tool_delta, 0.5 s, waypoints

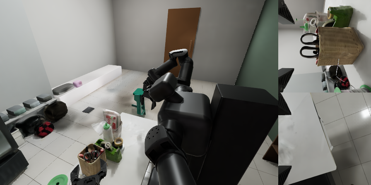R 73 660 986, -8 100 -5, 74 2 -67, 106. L -244 600 413, -33 28 90, -94 -3 -33, 96. Camera 836, 0 45 89, 100 0 0

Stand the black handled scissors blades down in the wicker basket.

R500500500500500500499 L496500479499501500499
